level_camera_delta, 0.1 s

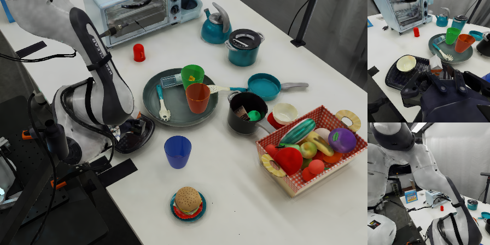R -153 897 744, 28 59 76, 94 -2 -33, 56. Camera 982, 0 78 63, 100 0 0

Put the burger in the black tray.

R484462484502502501499
